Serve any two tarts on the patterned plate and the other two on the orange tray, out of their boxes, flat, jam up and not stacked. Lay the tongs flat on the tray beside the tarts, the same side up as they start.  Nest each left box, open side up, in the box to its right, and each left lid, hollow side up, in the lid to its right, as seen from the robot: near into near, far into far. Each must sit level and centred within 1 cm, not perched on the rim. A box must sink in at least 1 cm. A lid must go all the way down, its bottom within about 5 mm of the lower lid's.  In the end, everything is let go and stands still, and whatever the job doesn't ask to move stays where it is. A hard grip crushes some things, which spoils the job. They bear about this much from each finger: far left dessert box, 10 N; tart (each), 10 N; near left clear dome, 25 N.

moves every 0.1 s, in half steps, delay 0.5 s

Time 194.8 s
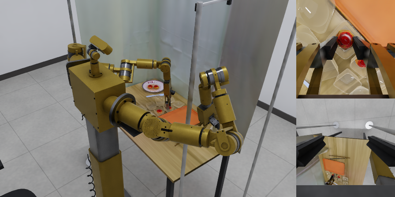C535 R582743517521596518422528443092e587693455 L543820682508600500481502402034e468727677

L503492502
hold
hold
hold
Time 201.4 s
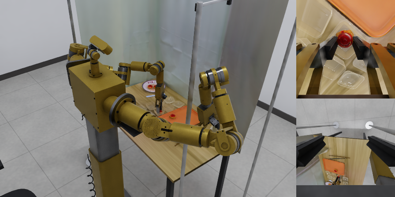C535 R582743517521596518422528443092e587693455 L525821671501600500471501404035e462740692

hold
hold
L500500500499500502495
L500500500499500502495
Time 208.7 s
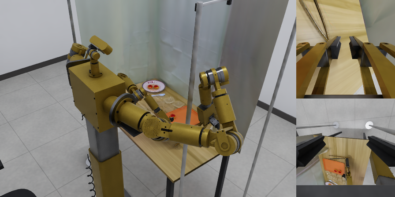C535 R582743517521596518422528443092e587693455 L555810582559574468525446420020e460749668

L468500536
L459500539
L458502541
L458504544
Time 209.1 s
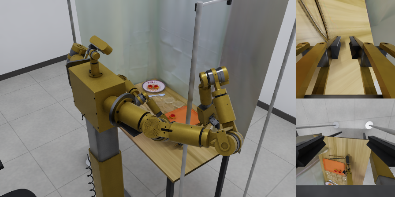C535 R582743517521596518422528443092e587693455 L554818580558575468526446420020e459750667

L467504538
L475502531
L487486515
L496472502
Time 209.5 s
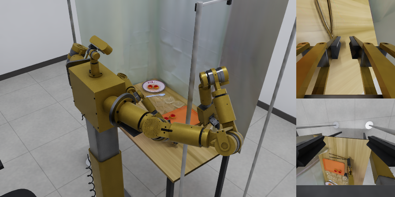C535 R582743517521596518422528443092e587693455 L548817586558575468525446420020e458752675

L494466508509502509500
L490468520519504519500
L490480525524506525500
L484500525528506530500
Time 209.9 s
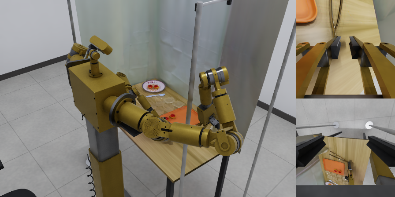C535 R582743517521596518422528443092e587693455 L542817593558575468525446420020e456755683

L490502517522504521500e524428443
L496498509512502514500e513446458
L501496506506502505500
L504496501
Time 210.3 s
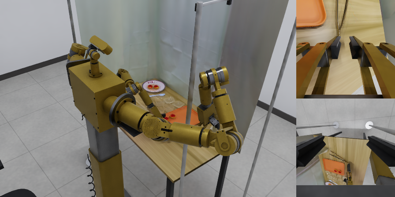C535 R582743517521596518422528443092e587693455 L539814597549584475529457415020e461746680

hold
hold
hold
L514508491498502499500
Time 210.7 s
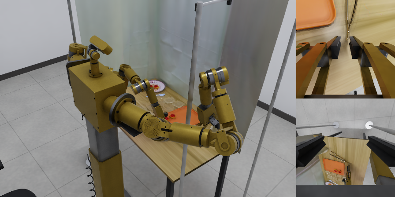C535 R582743517521596518422528443092e587693455 L536815601535593485532473409020e466733671

L529514484496506499500
L523522489
L514528495
L506520499500502500492
L502510504500502500492
L499506504500500500495
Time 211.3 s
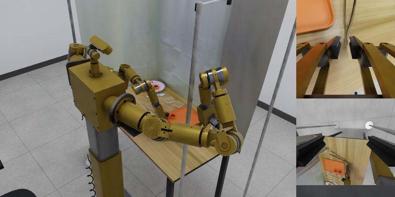C535 R582743517521596518422528443092e587693455 L539815600535592485530473409020e466733670

L499504502e505484506
L500502500500500500488e505482504
L505498506501498498488
L502500501500498500494
